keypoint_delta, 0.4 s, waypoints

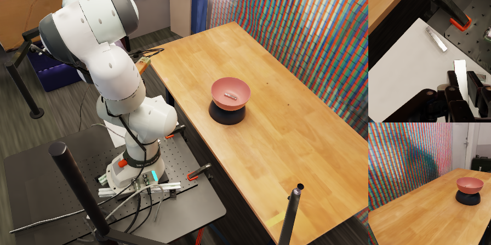R -164 977 866, 45 86 -22, -40 -3 -92, 13. Camera 1079, 0 79 62, 100 0 0

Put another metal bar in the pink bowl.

R680422509471513499479515523
